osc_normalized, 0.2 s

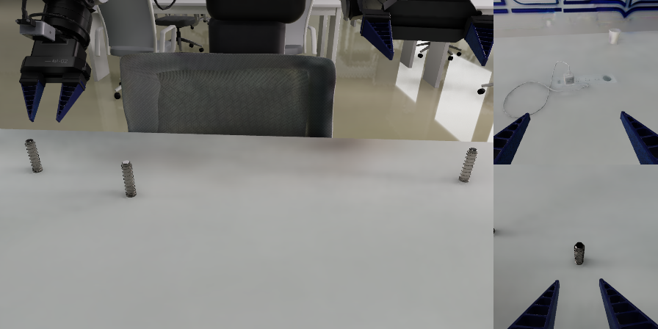R 269 -376 79, 79 0 -62, 1 -100 0, 46. L 439 217 230, 95 -15 -27, -15 -99 2, 103. Camera 909 -2 327, -88 -1 -47, -2 100 1

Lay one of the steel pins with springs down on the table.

[0.005, 0.000, 0.008, -0.001, -0.004, 0.001, 0.12, 0.000, 0.000, 0.000, 0.000, 0.000, 0.000, -1.00]
